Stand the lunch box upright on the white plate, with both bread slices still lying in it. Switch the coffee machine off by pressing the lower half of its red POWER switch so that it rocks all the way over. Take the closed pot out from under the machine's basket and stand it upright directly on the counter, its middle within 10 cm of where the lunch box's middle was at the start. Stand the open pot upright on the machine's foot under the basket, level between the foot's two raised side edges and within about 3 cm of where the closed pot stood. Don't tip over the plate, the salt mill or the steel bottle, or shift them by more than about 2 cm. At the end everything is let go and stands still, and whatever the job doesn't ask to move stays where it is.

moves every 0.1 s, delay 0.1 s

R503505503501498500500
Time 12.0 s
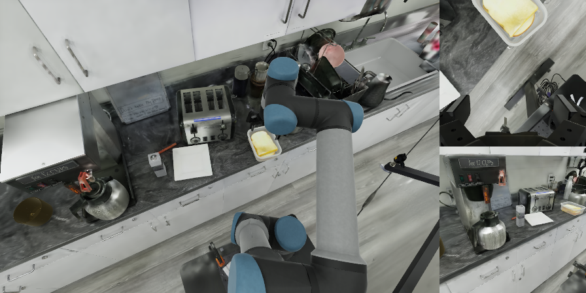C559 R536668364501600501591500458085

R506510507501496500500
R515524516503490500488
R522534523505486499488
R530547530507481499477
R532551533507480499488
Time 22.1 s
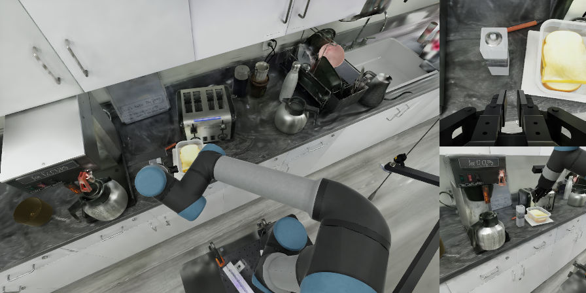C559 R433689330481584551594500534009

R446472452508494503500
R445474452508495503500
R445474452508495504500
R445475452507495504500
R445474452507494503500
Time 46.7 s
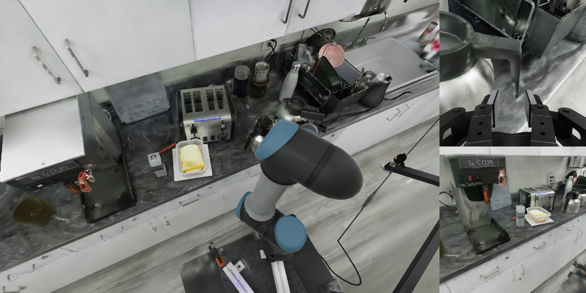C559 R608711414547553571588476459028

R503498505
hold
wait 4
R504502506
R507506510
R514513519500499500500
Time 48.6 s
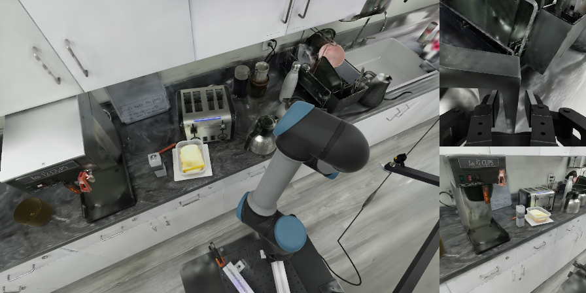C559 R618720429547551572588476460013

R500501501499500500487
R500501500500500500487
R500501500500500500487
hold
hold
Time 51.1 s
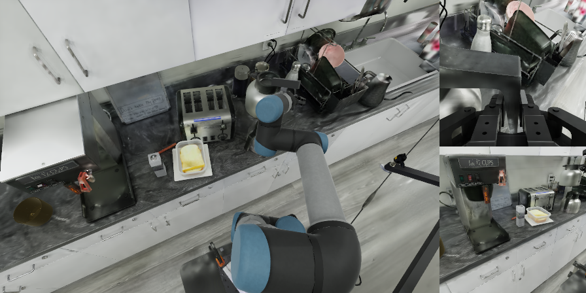C559 R560661402550552569586475456013

R432485462501498500490
R433487461502498500490
R435489459502497500490
R437495457502496501490
R439497454502495501490
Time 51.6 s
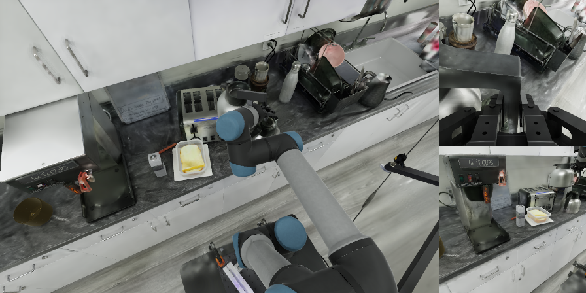C559 R533659385548552570588474459013

R441503451502494501490
R442505449502494501490
R444508449502493501490
R444509448502493501490
R444510448501493501490
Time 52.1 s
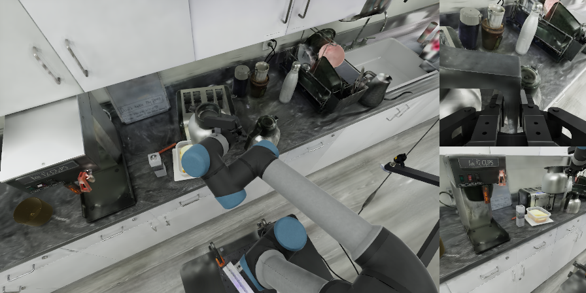C559 R507664362541552575591474468013

R443510448501493501490
R443510449501493501490
R443510449502493501490
R442512450501493501490
R442515451501493502490
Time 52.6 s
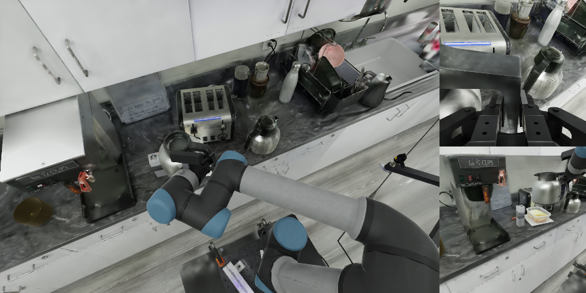C559 R479672336531552580594474480013

R441519454501493502490
R441522456501493502490
R441527459501492501490
R441530461500492501490
R440532462500492501490
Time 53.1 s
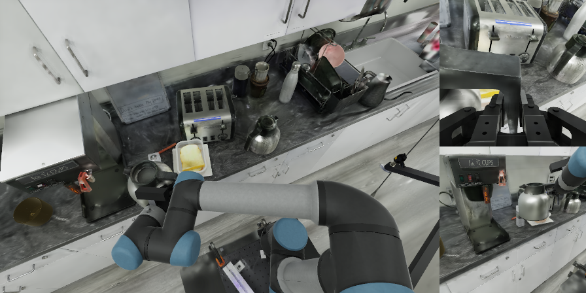C559 R454684316521551583596474491013

R439532462500493501490
R440533462501493501490
R440534463500493502490
R443532464500496502490
R444530464
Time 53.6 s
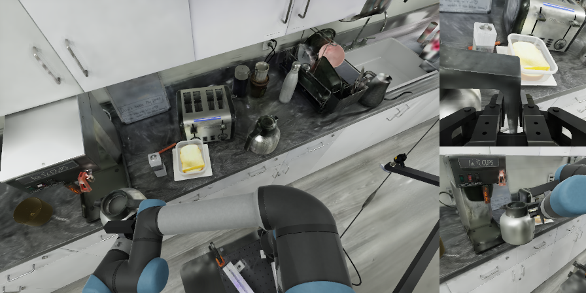C559 R428700299513552585597474500013

R451525467501503501490
R456523470500505501490
R469515479500506502490
R478510485500504502490
R490503493
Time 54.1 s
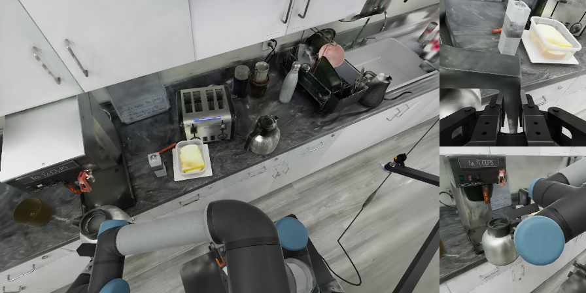C559 R414709288519551584597475494013

R495500497
R498498500
R498498500
R498498500
R499498500
R499498500
R499498500
R499498500
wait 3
R498499504
R495500509
R489502523
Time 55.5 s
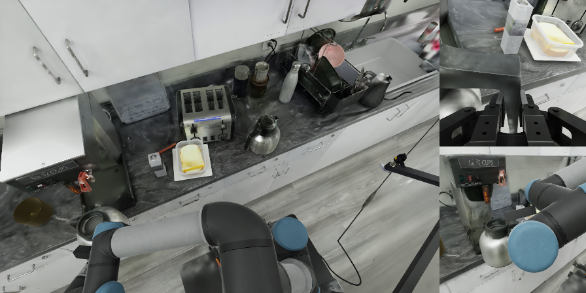C559 R412709290518551584597476494013

R485505533
R482508541
R482510542
R483510540
R484510537
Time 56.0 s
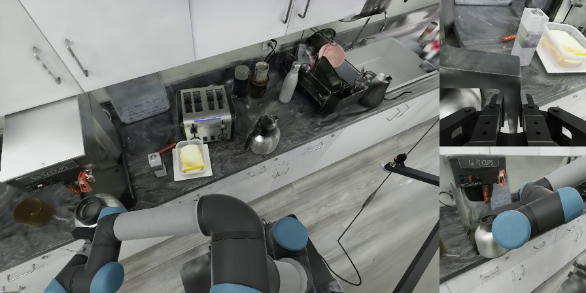C559 R404711305518552584597477494013

R486510533
R487510532
R491510523
R494510515
R498509506
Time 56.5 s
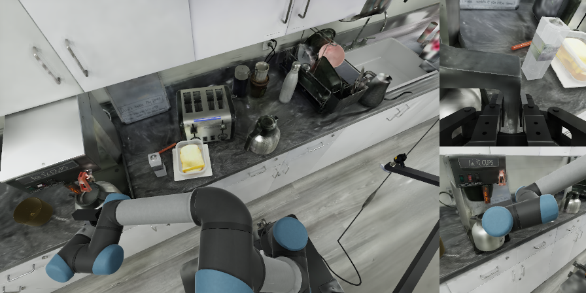C559 R399714316518551584597476494013

R499508504
R500506502500500499514
R501506502500500499513
R501505502500500499513
R501505502500500499506
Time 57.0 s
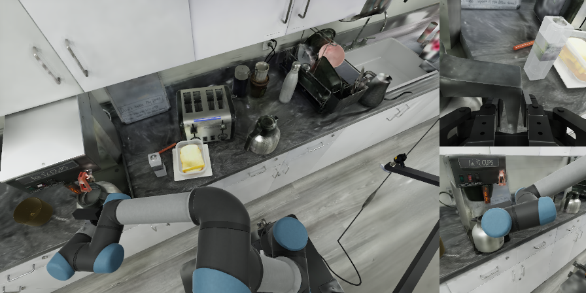C559 R398714317517551584597477494026

R502505501
R502506501
R502505501
R501504501
R501503500
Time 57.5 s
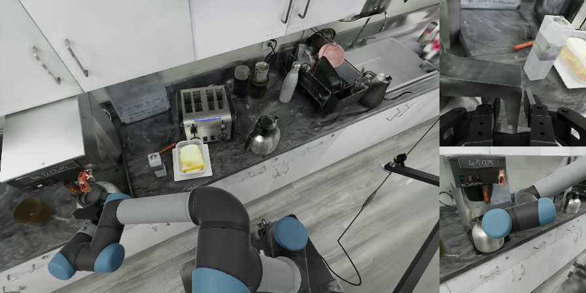C559 R399715317518551584597476494026

R500502500
hold
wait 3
R500500494
R499499489
R498496476
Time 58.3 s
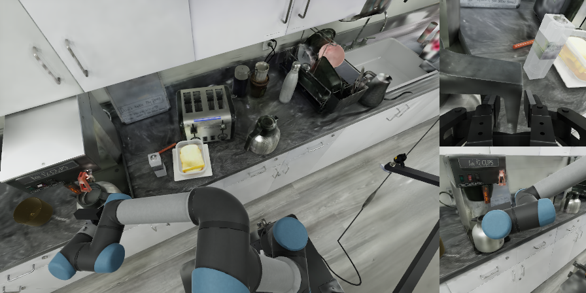C559 R399716316518551584597476494026

R497494467
R496491458500500500524
R495490455500500500524
R495488456500500500540
R496488458500500501538
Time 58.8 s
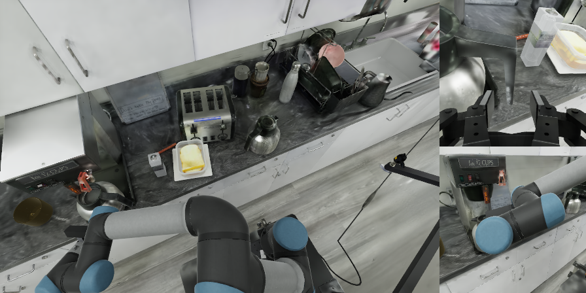C559 R398712299519551584597475494050

R497490469500500501535
R497493478500500501524
R498496489500500500512
R499498494
R499499498
